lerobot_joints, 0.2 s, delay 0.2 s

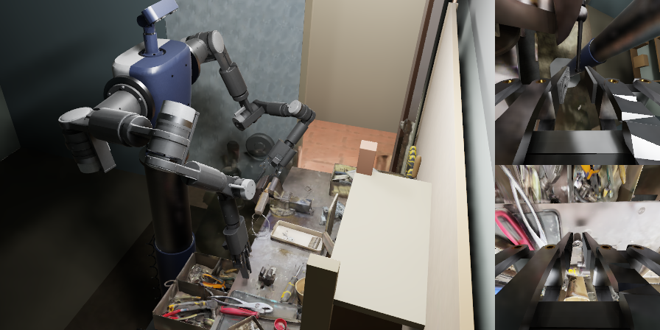R joints 12 72 -44 -97 84 46 -98, 438 -302 64, 20 1 -98, 1 100 1, 14. L joints -109 -78 123 -101 -63 110 39, 320 203 36, -45 -44 -78, -89 12 44, 25. Camera 782 -1242 1161, -28 78 -56, 94 34 0
{"right_j1.pos": 12.1, "right_j2.pos": 72.4, "right_j3.pos": -44.1, "right_j4.pos": -96.6, "right_j5.pos": 83.9, "right_j6.pos": 46.0, "right_j7.pos": -98.1, "right_grip.pos": 19, "left_j1.pos": -109.1, "left_j2.pos": -77.9, "left_j3.pos": 123.2, "left_j4.pos": -101.0, "left_j5.pos": -62.6, "left_j6.pos": 110.3, "left_j7.pos": 38.5, "left_grip.pos": 33}

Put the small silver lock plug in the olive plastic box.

{"right_j1.pos": 13.2, "right_j2.pos": 72.5, "right_j3.pos": -44.0, "right_j4.pos": -97.2, "right_j5.pos": 84.8, "right_j6.pos": 46.3, "right_j7.pos": -98.5, "right_grip.pos": 10, "left_j1.pos": -109.1, "left_j2.pos": -77.9, "left_j3.pos": 123.2, "left_j4.pos": -101.0, "left_j5.pos": -62.6, "left_j6.pos": 110.3, "left_j7.pos": 38.5, "left_grip.pos": 35}
